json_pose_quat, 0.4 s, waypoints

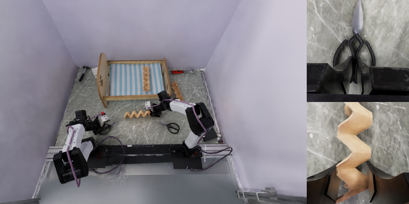R 264 -62 34, -1 71 -70, 98 16 15, 42. L 148 260 24, 36 -58 -73, -84 -54 1, 10. Camera -193 -20 974, 51 -5 -86, 0 -100 6
{"right": {"position": [0.264, -0.062, 0.034], "rotation": [0.245, -0.574, -0.723, -0.298], "gripper": 0.042}, "left": {"position": [0.148, 0.260, 0.024], "rotation": [0.183, 0.815, -0.446, 0.321], "gripper": 0.010}}

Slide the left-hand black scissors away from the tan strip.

{"right": {"position": [0.262, -0.062, 0.043], "rotation": [0.248, -0.580, -0.719, -0.292], "gripper": 0.040}, "left": {"position": [0.144, 0.262, 0.021], "rotation": [0.185, 0.808, -0.449, 0.333], "gripper": 0.026}}
